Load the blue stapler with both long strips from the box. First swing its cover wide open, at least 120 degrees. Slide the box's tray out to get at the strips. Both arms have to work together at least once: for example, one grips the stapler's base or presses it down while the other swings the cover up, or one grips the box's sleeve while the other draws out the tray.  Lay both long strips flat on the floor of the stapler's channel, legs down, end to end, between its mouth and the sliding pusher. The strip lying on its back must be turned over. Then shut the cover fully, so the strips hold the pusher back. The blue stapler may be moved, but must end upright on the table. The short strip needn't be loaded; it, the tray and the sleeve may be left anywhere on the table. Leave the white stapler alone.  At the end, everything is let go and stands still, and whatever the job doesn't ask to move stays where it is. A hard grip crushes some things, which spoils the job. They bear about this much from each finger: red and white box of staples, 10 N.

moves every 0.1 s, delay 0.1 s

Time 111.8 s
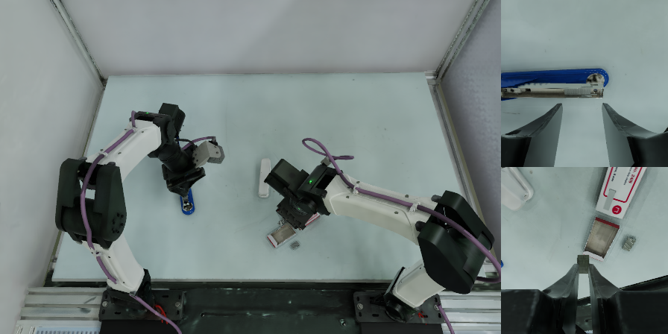C559 R515719342492593537576530442011 L449721365532595497528488405044

R472464537554453512500 L539458493473470461500
R468457539557451514500 L546466491466465455500
R466451540558451516500 L553469491463463450500
R464446539559450517500 L556465495463462447500
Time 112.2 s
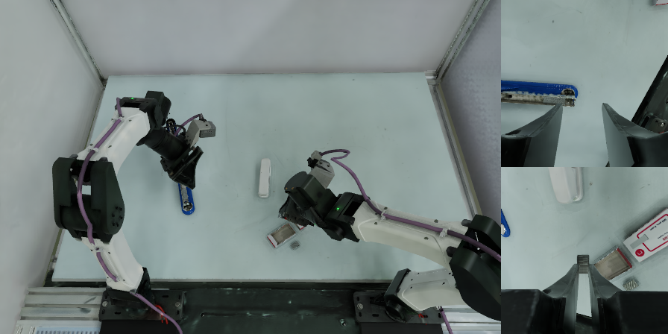C559 R513717347465571561587548494011 L456711363560580492545458421044

R462440535560448518500 L556463495463461445500
R460435529562446518500 L555460501466460445500
R461435524562445518500 L554452509471460446500
R464436517562445517500 L553443519477461446500
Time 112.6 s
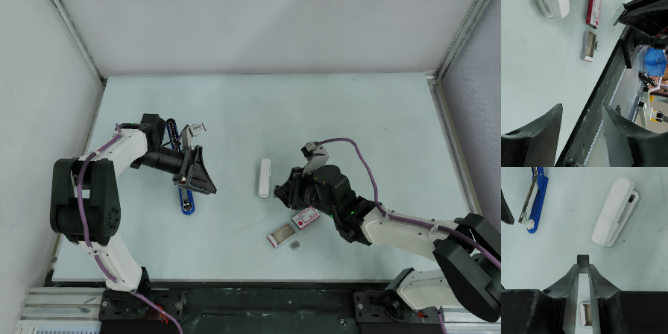C559 R509712359433539563573548548011 L470710356588547497543416467044

R468437509560447516500 L556443523481465449504
R471436503558450516500 L560446518480467450500
R474436500552457515500 L564447512483473454500
R479442496546464514500 L567444509487478457500
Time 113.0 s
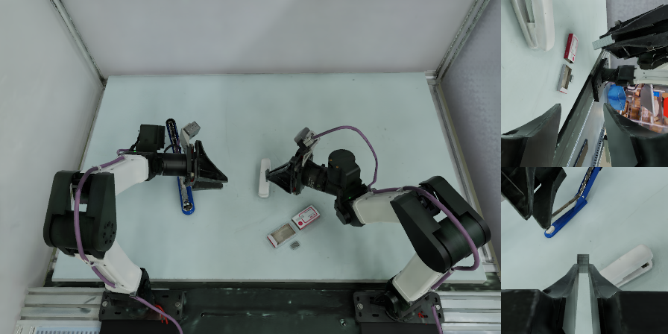C559 R503706367409510540541529586011 L477708362594531514533407487047

R487456490535474510500 L557444507491481461500
R492468488525482507500 L547447505493483465500
R495476488518489505500 L536448502496486469500
R496480492514493504500 L526450502499489473500
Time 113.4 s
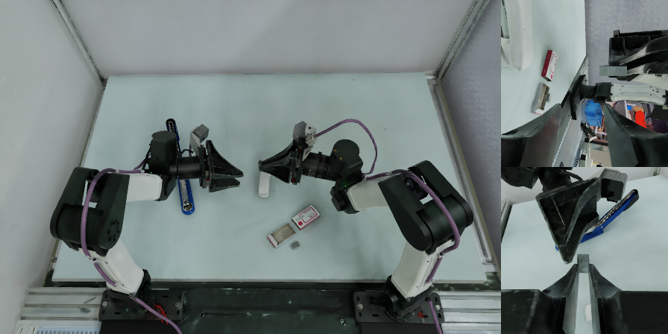C559 R500698366402496520519510598011 L487706363595520522521402499047

R497482495512495503500 L516455503503492478500
R498484496511495503500 L508462507507495485500
R498485498510496503500 L502472509508496491500
R498487499508498503500 L501481507508498494500
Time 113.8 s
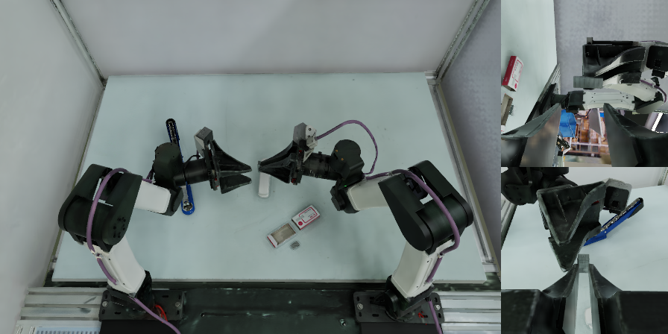C559 R499696365401493515515504599011 L493699362596506528504400506047

R499493500505499502500 L501486506508498496500
L501488505508499497500
L501491505507499498500
R500503501 L501493504506499498500
